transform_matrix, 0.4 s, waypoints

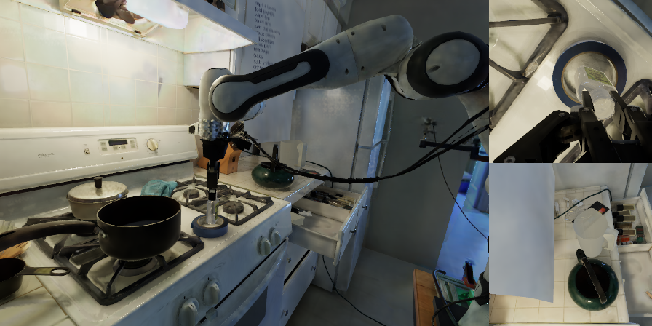R 687 160 295, -2 -1 -100, -61 79 1, 23. Camera 259 671 544, 53 -82 -22, -83 -55 8
matrix: -0.793 -0.609 -0.023 0.687 -0.609 0.793 -0.010 0.160 0.024 0.006 -1.000 0.295; gripper: 0.023

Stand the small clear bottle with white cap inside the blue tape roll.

matrix: -0.794 -0.608 -0.005 0.687 -0.608 0.794 -0.004 0.160 0.007 0.000 -1.000 0.273; gripper: 0.000
